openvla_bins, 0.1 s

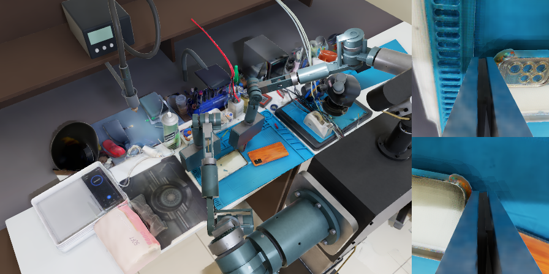R 148 47 1388, -9 66 75, 72 -48 50, 0. L -10 127 1321, 8 64 77, 82 -48 31, 0. Camera 1146, 0 -63 -78

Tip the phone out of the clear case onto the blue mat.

128 130 131 128 128 128 0 128 130 131 126 131 127 0
